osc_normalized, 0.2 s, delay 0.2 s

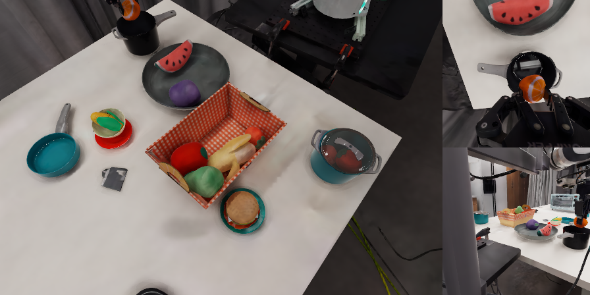R 411 -475 122, -1 1 -100, 96 -27 -1, 44. Camera 811 119 550, -37 -26 -89, -56 83 0

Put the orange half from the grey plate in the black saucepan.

[-0.004, -0.010, -0.073, 0.000, 0.000, 0.000, 0.90]
